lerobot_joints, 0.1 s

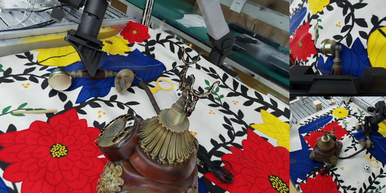R joints -28 135 106 -42 -24 4, 461 -168 34, 46 21 -86, -37 -84 -40, 48. Camera 765 254 369, -65 -46 -60, -69 69 22
{"j1.pos": -28.3, "j2.pos": 135.2, "j3.pos": 106.5, "j4.pos": -41.9, "j5.pos": -23.7, "j6.pos": 3.7, "grip.pos": 65}

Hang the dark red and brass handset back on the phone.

{"j1.pos": -28.1, "j2.pos": 135.3, "j3.pos": 106.1, "j4.pos": -41.3, "j5.pos": -23.5, "j6.pos": 3.7, "grip.pos": 67}
